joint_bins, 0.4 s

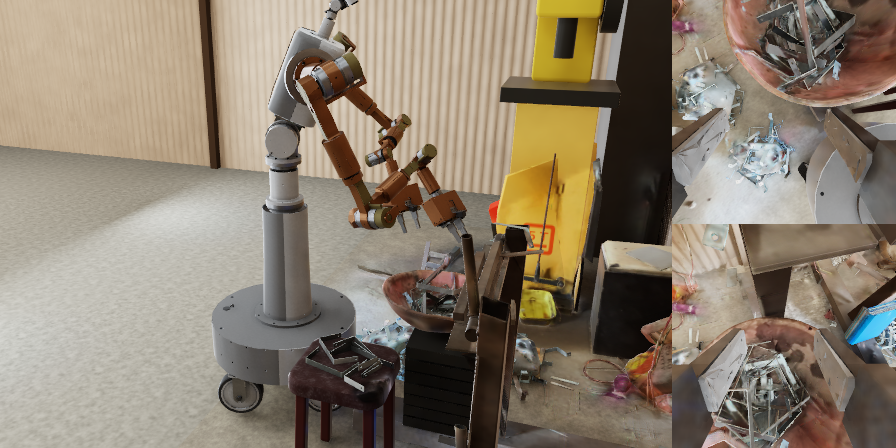R joints 141 -92 -115 -91 -28 106 70, 597 -246 745, 48 -45 -75, -62 -78 6, 39. L joints 19 78 8 -100 -17 67 -69, 469 25 677, 30 -34 -89, -76 -65 -1, 60. Base. Head 0 60. Camera 189 -2071 1456, 0 94 -34, 100 0 0

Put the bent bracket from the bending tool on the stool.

143 107 130 131 70 128 166 123 128 128 128 128 128 128 128 182 128 128 128 128 128
